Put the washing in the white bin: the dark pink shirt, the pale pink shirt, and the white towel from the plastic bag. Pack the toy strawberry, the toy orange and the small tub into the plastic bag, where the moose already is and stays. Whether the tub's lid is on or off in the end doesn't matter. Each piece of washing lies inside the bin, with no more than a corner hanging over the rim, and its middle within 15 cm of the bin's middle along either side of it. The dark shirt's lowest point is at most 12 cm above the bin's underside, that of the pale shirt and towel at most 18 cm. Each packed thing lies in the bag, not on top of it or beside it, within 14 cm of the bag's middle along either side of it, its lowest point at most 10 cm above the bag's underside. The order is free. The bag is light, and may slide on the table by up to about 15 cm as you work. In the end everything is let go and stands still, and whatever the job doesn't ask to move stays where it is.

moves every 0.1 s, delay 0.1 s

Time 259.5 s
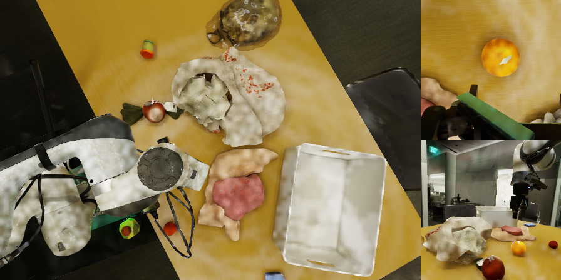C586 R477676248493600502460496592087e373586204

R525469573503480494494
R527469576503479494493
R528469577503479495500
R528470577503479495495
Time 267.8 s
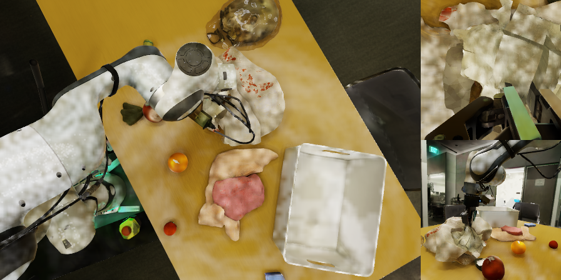C586 R503692304507599508423500564018e413583226

R497404499500499500484
R495393499500499500490
R494390499501499501490
R494392499501499501490
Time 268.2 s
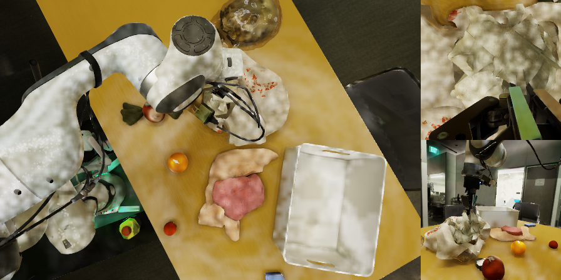C586 R504665303508599507424502565010e408582223

R505399492501499500490
R516406485501499499490
R535427471500499496490
R551445459500499494490
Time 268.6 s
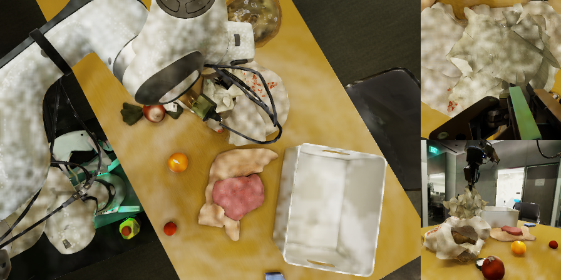C586 R508639299511599508425503567010e406582221

R563467451499499493490
R569483448499499493490
R571491448499499492490
R573493450499498490490
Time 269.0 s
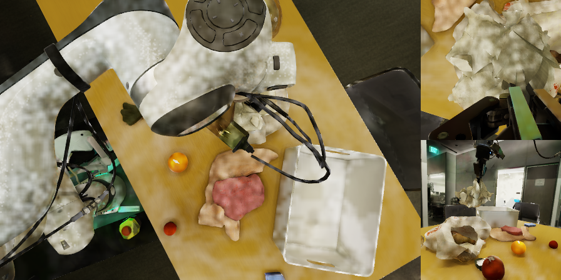C586 R528633282519598506428510569010e410582221

R573493451500498490490
R573491452500498489490
R573490451500498489490
R574489451500499489490
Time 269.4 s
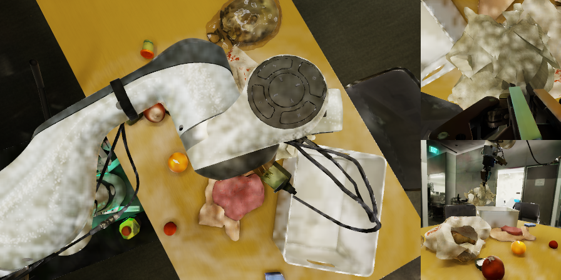C586 R546634267528596505430516570010e417584221

R575489451499499489490
R576489451500499489490
R577489452500498489490
R578489452500498489490
